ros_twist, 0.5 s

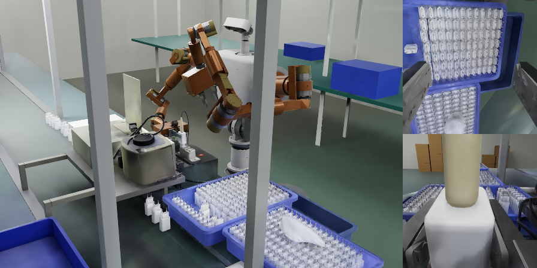R 226 -126 217, 1 100 0, 100 -1 0, 23. L 296 210 478, -34 -3 -94, -94 -1 34, 46. Camera 1241 1540 933, -53 -78 -34, -83 56 0

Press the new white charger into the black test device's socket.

right_twist: {linear: {x: -0.001, y: 0.000, z: -0.001}, angular: {x: 0.00, y: 0.00, z: 0.00}}
right_gripper: {position: 0.013}
left_twist: {linear: {x: 0.000, y: 0.000, z: 0.000}, angular: {x: 0.00, y: 0.00, z: 0.00}}
left_gripper: {position: 0.046}
